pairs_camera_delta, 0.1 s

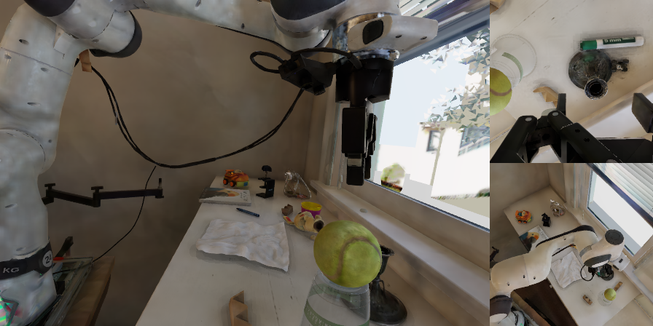R 173 23 362, 0 100 8, 56 -7 83, 70. Camera 253, 9 -99 -14

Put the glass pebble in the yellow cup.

position x=+33 y=+13 z=+72 rotation rx=-1.2 ry=-4.3 rz=-3.2 grip=-10
